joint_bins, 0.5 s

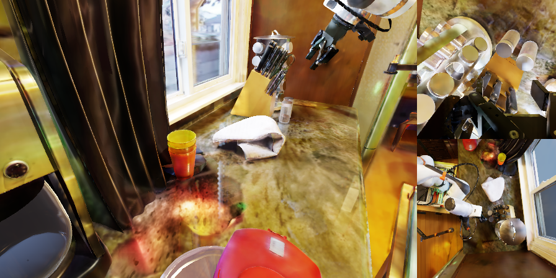R joints 13 -18 -44 -134 4 150 -81, 508 -296 253, 50 -7 -86, -60 69 -41, 66. Camera 207 594 376, 61 -63 -48, -72 -69 -1

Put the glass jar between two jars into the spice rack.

115 128 149 115 78 133 115 192
